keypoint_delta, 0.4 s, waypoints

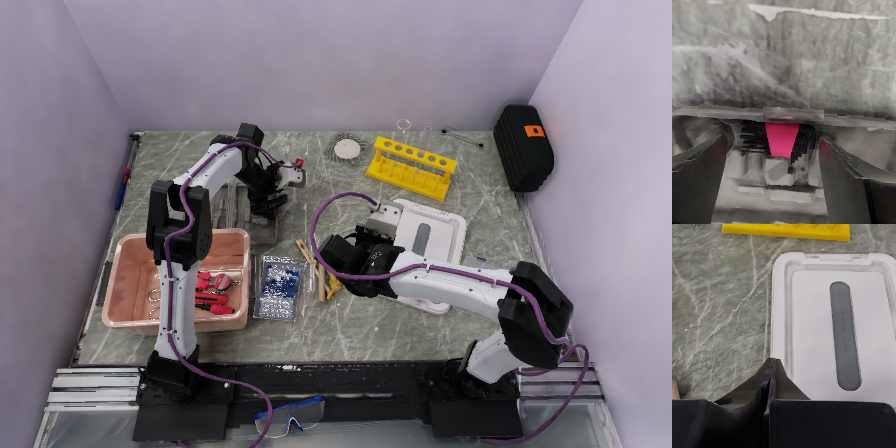R 112 798 451, 31 36 88, 94 -2 -33, 0. L -153 921 622, 47 88 8, 10 4 -99, 69. Camera 965, 2 86 52, 100 -2 0

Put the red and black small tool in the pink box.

R501499501499502499499502499 L499515503502500495499500503
